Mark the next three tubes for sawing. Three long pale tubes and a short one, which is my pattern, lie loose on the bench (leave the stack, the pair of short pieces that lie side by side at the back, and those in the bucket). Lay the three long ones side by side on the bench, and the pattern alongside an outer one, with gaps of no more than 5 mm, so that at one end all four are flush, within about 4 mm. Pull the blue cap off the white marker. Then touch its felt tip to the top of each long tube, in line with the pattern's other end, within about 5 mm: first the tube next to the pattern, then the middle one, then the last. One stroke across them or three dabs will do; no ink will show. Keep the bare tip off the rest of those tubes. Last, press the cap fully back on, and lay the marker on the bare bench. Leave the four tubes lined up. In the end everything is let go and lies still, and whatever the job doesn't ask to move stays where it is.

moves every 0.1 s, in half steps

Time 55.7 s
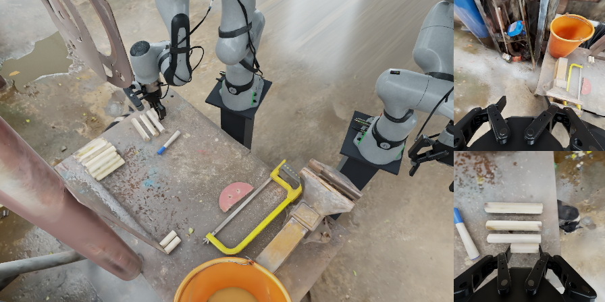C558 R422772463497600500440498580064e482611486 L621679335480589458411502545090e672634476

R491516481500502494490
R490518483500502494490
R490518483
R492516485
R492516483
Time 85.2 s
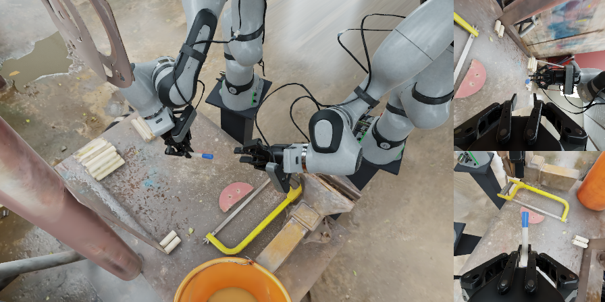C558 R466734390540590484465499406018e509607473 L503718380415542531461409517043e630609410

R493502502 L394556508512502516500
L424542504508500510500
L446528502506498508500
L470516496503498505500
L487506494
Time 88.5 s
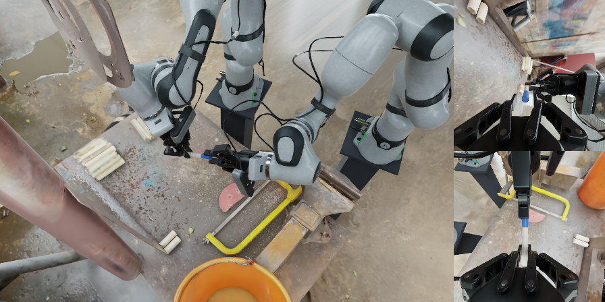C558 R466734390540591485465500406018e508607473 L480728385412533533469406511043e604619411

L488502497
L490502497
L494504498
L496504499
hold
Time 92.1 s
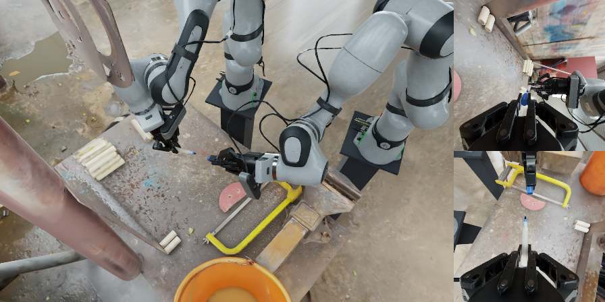C558 R454737397533594487462500407018e506607473 L485726380411534530467406510018e607617411

R488518491499494496490 L523492508498506499490
R493514488499494496490 L520494510498506499490
R492512485497494495490 L518494509498506499490
R492512483497496495490 L518494509498506499490
R492510483497496495490 L517492507
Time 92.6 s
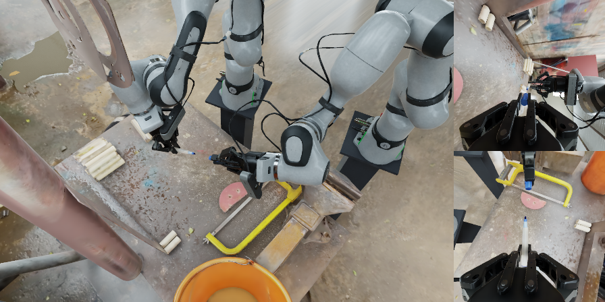C558 R453738397533593487464500407018e504608473 L486726381412535531467406512018e608617411

R494508486 L514492504
R496506491 L507494504
R499502496 L501498504
L499500504
R504496501 L498504501
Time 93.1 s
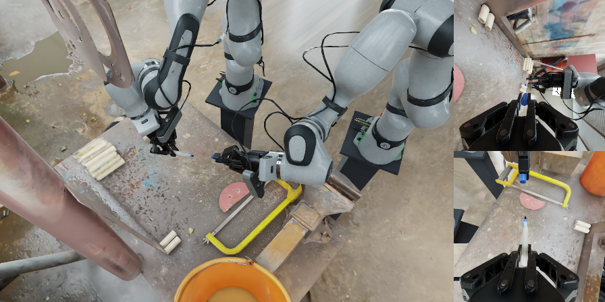C558 R452740395536592486465500406018e499608472 L488725382412535532467406512018e610616410

R504496501 L498504499
R503496503 L497504497
R501496504 L497504497
R498496506 L497504497
R498496506 L496504499
R498496506 L496504499
R500496506 L496504499
R501496504 L496504499
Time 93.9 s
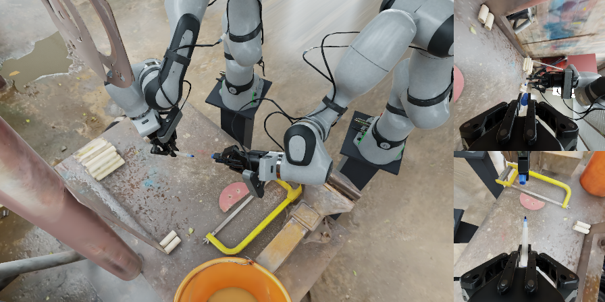C558 R453740395536592486465500406018e499608472 L488725382412535532467406512018e610616410

R501496504 L496504499
R503498505 L496504499
R505500505 L496504499
R505502505 L497504497
R505502505 L497502497
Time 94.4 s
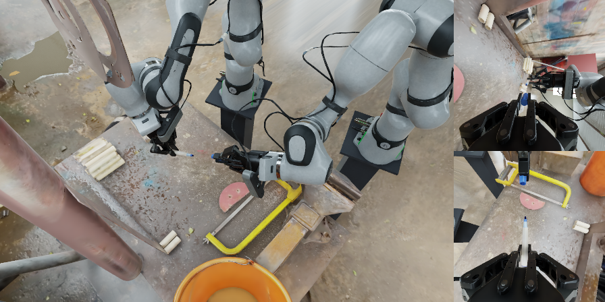C558 R452739395535593487465500406018e500608472 L488725382412535532467406512018e610616410

R503502503
L497500497
L497498497
hold
hold
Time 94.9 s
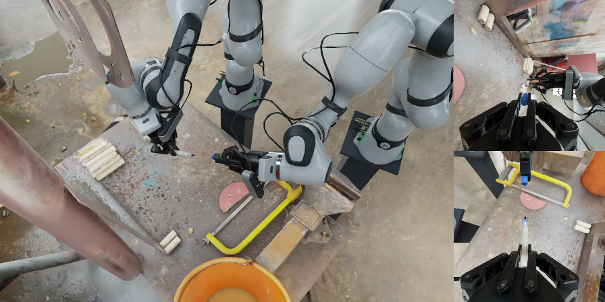C558 R453739395535593487465500406018e501608472 L487725382412535532467406512018e610616410

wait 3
R487498511
R473496524
R450494555508522517490
R432492583518546534490
R428490605530566550490
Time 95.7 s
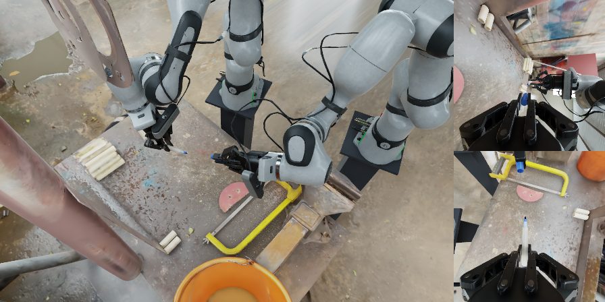C558 R445739402526596488452502413018e504608473 L487725382412535532467406512018e610616410

R434486619540578559490
R444486624550582559490
R445486626555584556490
R443490625559584549490
R440494622561584542490
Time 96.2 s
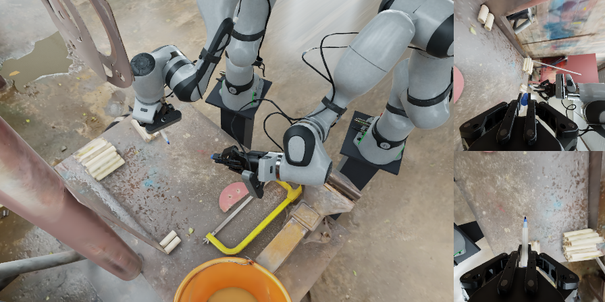C558 R435737425490598520412501452018e521608472 L487725382412535532467406512018e610616410

R440500621565586528490e399498468
R441502610566586518490e304496503
R447510581557580503490
R456524540537564493490e206518569
R454546531533570486490e160562586
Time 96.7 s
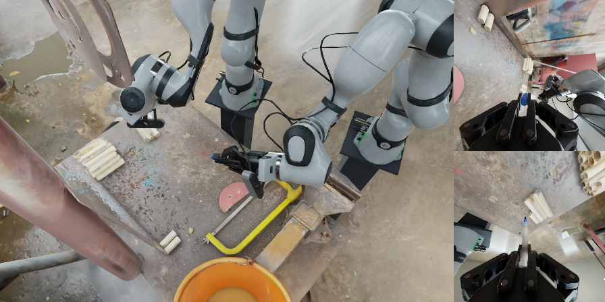C558 R426733451494575566400493499018e500610470 L487725382412535532467406512018e610616410

R458566534533574478490
R462580541540580474490
R470596527526558474490
R478604511515534477490
R491584494505514483490
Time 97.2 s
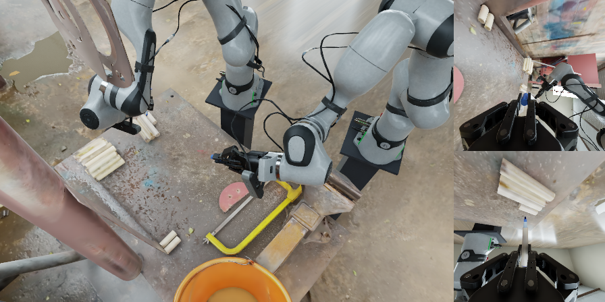C558 R420744461527560575407497536018e459624479 L487725382412535532467406512018e610616410

R500552484501504490490
R501522480500500494490
R499510479500498494490
R498508483498498493490
R500510485498498493490
